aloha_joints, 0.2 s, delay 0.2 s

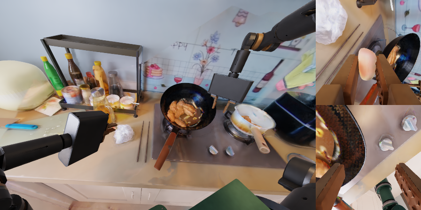R joints 75 89 53 88 16 80 29, 402 -472 209, -22 11 -97, -92 -36 17, 42. L joints -124 -119 152 -132 9 107 -95, 469 0 165, 48 -70 -52, 30 -43 85, 12. Base. Head -24 42. Camera 183 -20 513, 67 -37 -64, -39 -91 12
[-2.156, -2.085, 2.659, -2.302, 0.151, 1.872, -1.652, 0.17, 1.311, 1.553, 0.927, 1.542, 0.280, 1.397, 0.512, 0.58, 0.000, 0.000, 0.000, -0.420, 0.732]

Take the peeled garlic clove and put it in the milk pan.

[-2.140, -2.109, 2.655, -2.301, 0.164, 1.880, -1.625, 0.09, 1.279, 1.657, 1.096, 1.518, 0.433, 1.438, 0.615, 0.59, 0.000, 0.000, -0.001, -0.420, 0.731]
